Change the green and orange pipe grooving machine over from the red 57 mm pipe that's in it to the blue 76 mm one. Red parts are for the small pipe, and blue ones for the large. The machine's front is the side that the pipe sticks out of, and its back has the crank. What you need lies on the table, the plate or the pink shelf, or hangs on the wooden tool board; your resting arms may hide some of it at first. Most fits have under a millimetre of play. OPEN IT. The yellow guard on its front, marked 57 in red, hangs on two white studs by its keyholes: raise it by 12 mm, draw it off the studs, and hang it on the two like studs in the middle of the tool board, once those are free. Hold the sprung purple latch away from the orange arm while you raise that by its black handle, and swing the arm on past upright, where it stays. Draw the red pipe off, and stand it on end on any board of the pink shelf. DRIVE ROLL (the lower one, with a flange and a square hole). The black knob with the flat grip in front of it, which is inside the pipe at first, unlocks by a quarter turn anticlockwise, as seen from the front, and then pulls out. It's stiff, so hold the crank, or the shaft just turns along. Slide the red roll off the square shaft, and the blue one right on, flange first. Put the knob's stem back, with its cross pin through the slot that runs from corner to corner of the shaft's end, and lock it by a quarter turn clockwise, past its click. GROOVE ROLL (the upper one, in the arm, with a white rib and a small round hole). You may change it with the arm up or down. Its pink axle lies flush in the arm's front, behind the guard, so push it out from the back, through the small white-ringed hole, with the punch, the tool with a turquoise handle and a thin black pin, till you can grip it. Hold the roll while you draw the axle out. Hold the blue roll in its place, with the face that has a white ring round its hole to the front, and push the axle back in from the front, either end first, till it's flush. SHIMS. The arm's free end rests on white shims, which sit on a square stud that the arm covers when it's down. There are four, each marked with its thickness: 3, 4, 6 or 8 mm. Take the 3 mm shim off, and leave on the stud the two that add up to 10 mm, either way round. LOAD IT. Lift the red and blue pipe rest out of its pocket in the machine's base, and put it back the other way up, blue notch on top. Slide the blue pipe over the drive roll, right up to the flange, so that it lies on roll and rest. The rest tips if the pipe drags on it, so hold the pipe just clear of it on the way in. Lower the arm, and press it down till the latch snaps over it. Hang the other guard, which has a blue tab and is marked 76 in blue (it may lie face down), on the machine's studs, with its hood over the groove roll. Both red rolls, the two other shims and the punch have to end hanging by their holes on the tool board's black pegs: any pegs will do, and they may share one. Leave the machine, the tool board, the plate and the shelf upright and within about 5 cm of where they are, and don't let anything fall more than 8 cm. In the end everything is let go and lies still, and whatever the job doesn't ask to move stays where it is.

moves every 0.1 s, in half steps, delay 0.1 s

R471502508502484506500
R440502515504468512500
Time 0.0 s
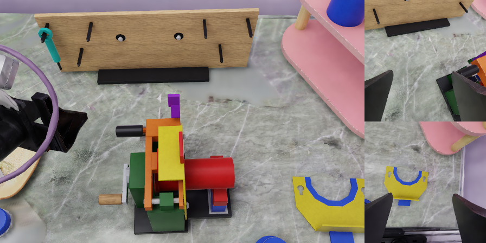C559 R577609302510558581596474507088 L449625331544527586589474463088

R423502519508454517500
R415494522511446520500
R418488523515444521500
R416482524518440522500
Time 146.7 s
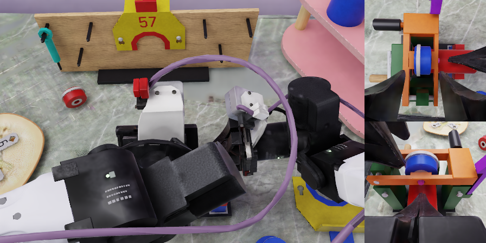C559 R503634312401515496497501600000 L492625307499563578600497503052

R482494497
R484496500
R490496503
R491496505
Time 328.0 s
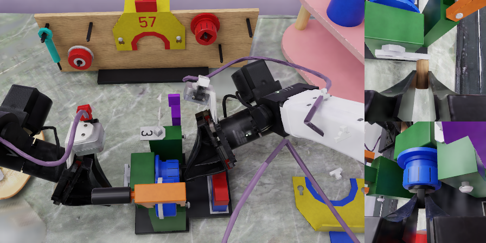C559 R498649312409532472496561580010 L469648299587547487504466406018

R503500507472500500491 L501504504
R502502509480500501491 L500502503
R502502509488500502491 L500502503
R502502509 L500504503
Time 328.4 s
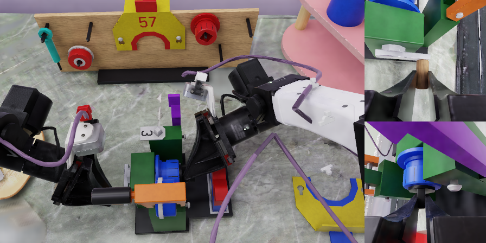C559 R498649312410527466497574567010 L469648299587547487504466406018

R502502509 L500504503
R502500509 L500504503
R502502509 L500504503
R502502509 L500504503
R502502509 L500504503
R502502509 L500504503
R502502509498502501515 L500504503500500500538
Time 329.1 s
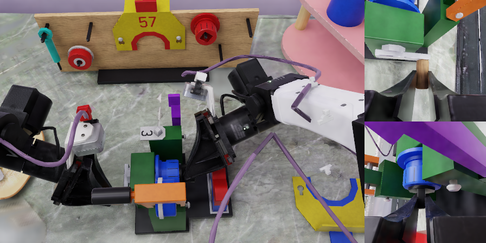C559 R498649312410527466497575566010 L469648299587547487504466406018

R502502509498502501515 L500504503500500500538
R502502509500502503514 L501504502499498498532
R509504492492502499500
R510506490490500498500 L499500493494498499500
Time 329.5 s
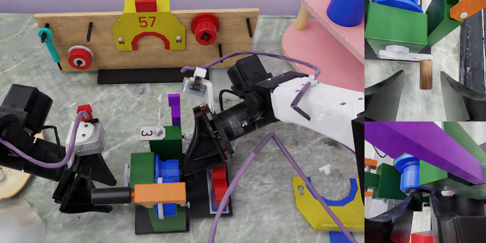C559 R497649315409527467496572569023 L469649300587547488504468405055

R510506490492500499500 L499496496494498499500
R508504491492500499500 L500496497
R507502489492500499500 L499496496
R507502489493500498500 L499496496
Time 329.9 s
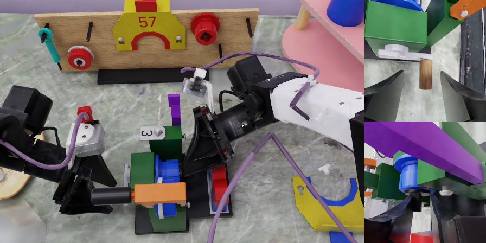C559 R497649315409526467496573569023 L469649300587547488504468405055

R523498484490498498500 L480488488492502499500
R538494480490496498500 L459480481487502500500
R549490491493498498500 L449470510496502511500
R553484506500502500500 L448460544510502522500
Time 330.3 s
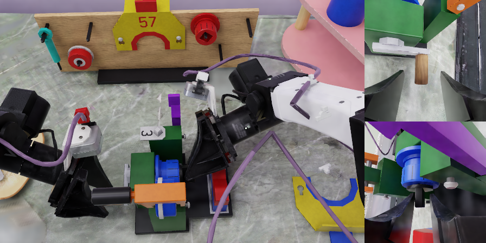C559 R500650313410526465496574567023 L466649299587548486505463407055

R538484505 L466466543515504521500
R523488500 L483466549517504530500
R507490497 L496468552512500537500
R503490497 L500468554512498534500
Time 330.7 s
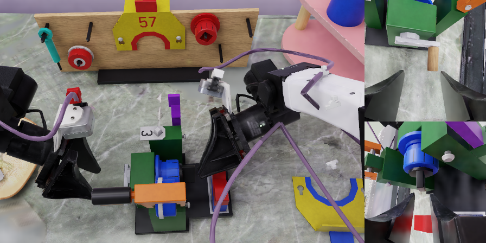C559 R505649314410526466496574567023 L462643306582556488507470405055

R503490500 L513464561517498537500
R501490502 L518468560518498542500
R501490502 L514476553516500536500
R500494503 L521474558520500541500
